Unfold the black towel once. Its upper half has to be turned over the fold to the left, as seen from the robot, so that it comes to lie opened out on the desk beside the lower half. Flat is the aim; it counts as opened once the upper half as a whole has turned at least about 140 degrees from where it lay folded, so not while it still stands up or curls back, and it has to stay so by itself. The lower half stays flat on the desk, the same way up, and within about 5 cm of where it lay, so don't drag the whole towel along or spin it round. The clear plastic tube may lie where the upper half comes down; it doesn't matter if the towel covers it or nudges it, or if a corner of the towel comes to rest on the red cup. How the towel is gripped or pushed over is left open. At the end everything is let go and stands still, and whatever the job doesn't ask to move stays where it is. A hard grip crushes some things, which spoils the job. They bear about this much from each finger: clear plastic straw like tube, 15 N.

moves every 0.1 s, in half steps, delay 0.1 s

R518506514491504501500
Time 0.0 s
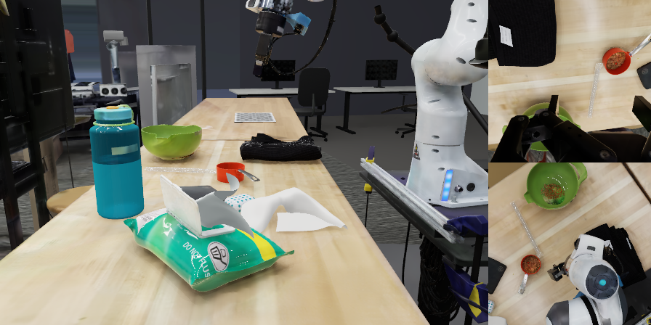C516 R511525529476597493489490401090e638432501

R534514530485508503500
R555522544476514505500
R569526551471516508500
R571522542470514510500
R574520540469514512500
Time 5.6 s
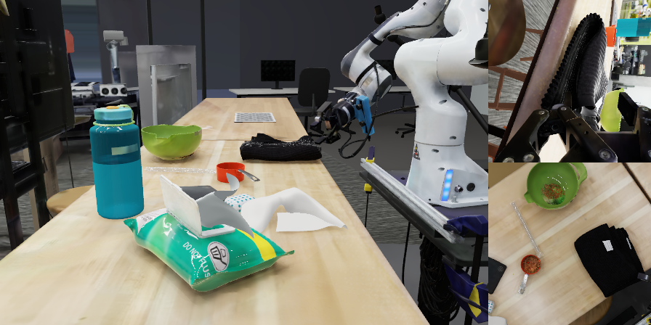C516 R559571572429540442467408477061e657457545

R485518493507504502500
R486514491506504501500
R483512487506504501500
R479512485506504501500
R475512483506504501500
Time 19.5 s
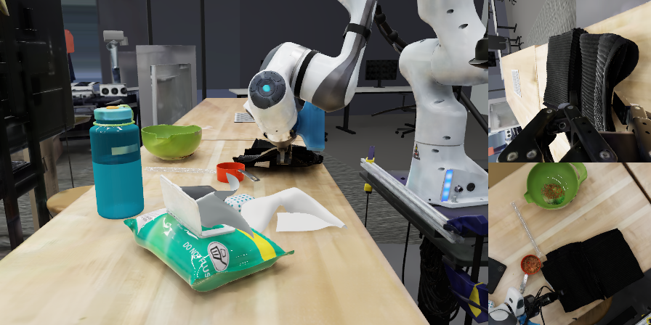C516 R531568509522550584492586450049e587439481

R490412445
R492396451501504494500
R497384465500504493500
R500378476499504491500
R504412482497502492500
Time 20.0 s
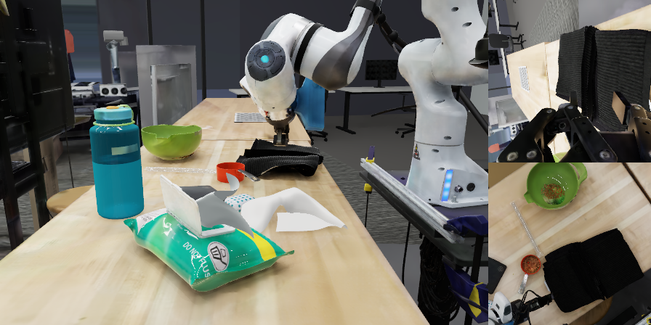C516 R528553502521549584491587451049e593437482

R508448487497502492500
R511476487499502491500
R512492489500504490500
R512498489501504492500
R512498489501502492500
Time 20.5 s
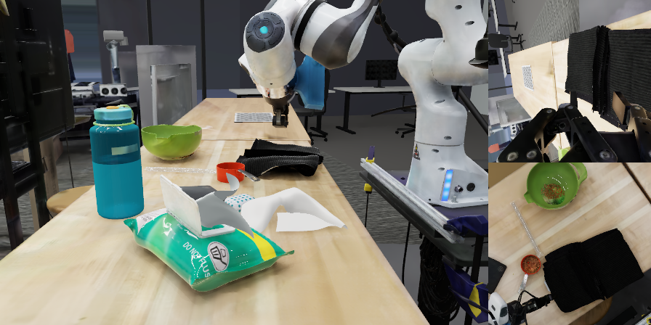C516 R528544502521551584490586450049e599434484

R506500488500502493500
R501500492
R496500495
R493500498
R494502499
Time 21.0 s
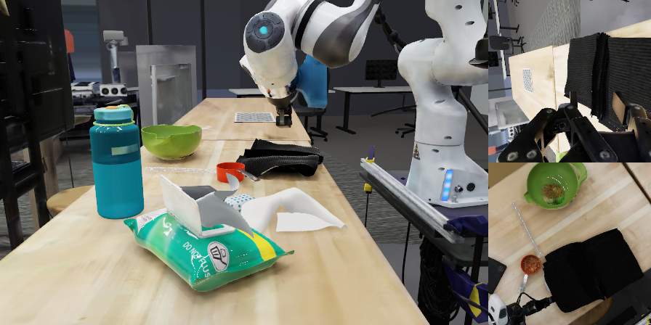C516 R530544501523550583493586450049e599434484

R496502501
hold
hold
hold
hold
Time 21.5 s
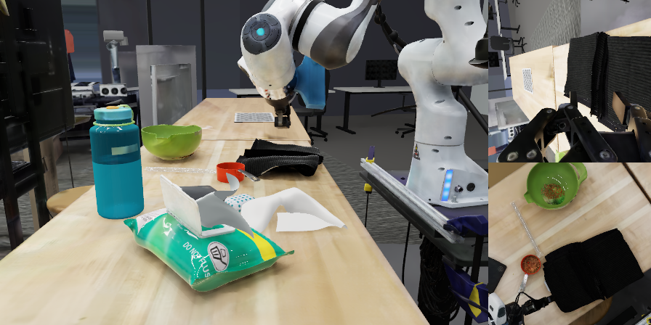C516 R529544500524550584493587450049e597435483

hold
hold
hold
hold
hold
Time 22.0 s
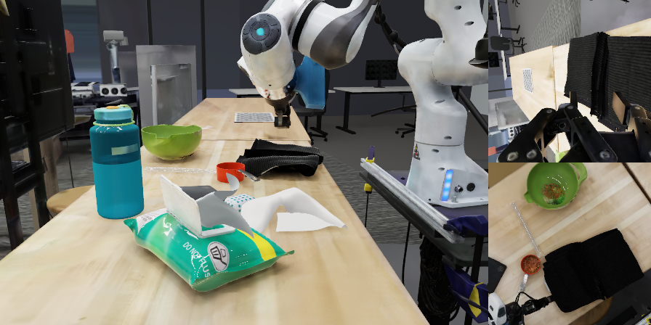C516 R529544500524550584493587450049e597435483

hold
hold
hold
hold
hold
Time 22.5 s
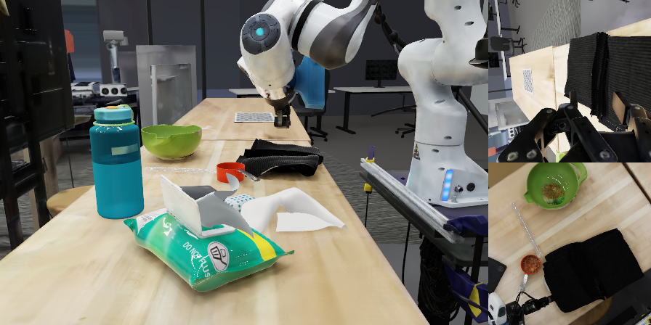C516 R529544501524550583493587451049e597435483

done
